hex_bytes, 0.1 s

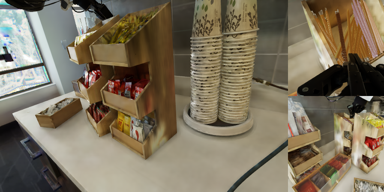R -106 -35 686, 65 73 20, 35 -6 -93, 4. Camera 329, -5 38 92, 99 12 0

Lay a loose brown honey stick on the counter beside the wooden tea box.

8408057AE7F287A822FFF
